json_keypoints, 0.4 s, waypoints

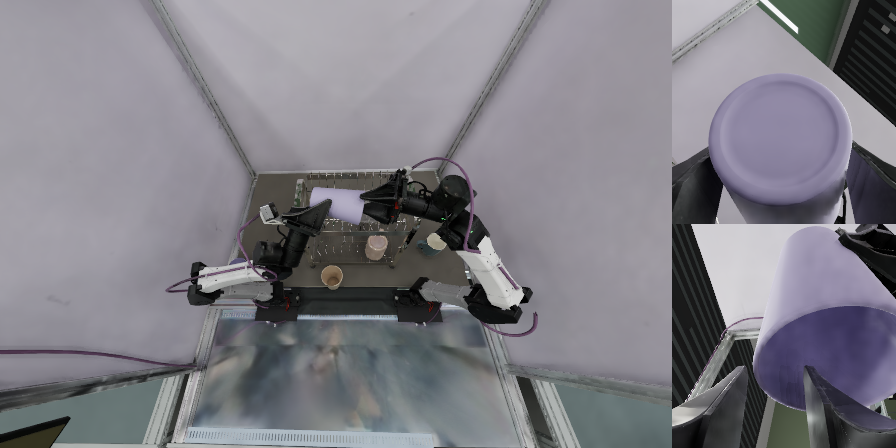R 124 -37 561, 26 96 8, -19 13 -97, 36. L 143 56 538, 68 -38 62, -68 -1 74, 71. Camera -165 14 960, 50 3 -87, 1 -100 -3
{"right": {"points": [92.5, -152.6, 551.8, 129.4, -41.0, 588.6, 118.9, -33.6, 534.3]}, "left": {"points": [61.1, 101.6, 463.2, 112.3, 55.3, 571.3, 173.7, 56.1, 504.7]}}

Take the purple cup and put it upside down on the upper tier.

{"right": {"points": [79.3, -217.8, 543.2, 114.1, -104.2, 576.0, 104.6, -99.3, 520.8]}, "left": {"points": [64.2, 98.0, 461.2, 125.0, 43.7, 552.7, 159.6, 45.9, 517.7]}}
